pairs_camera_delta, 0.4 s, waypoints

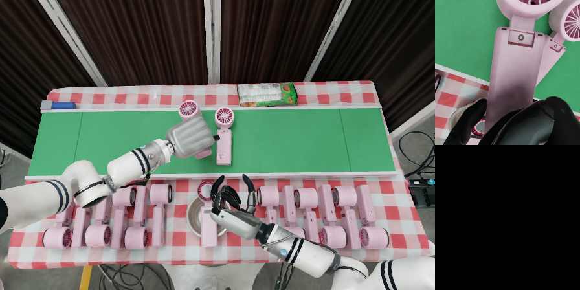R 37 76 663, 11 -73 68, -97 7 24, 44, tips -30 95 116, -47 129 134, -42 84 79, -49 82 58, -69 84 49. L -47 1 773, 20 39 90, 88 -48 2, 46, tips 17 93 119, 37 130 140, 40 86 94, 46 86 65, 62 90 52. Camera 889, 0 -37 -93

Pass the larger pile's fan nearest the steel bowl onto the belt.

R: position x=+0 y=+1 z=+0 rotation rx=-0.3 ry=+0.3 rz=+0.0 grip=+7 thumb thumb_x=+0 thumb_y=+0 thumb_z=-1 index index_x=+0 index_y=-1 index_z=+0 | L: position x=-7 y=+10 z=+34 rotation rx=+18.3 ry=-3.0 rz=+18.6 grip=-20 thumb thumb_x=+0 thumb_y=+0 thumb_z=+0 index index_x=+0 index_y=+0 index_z=+0
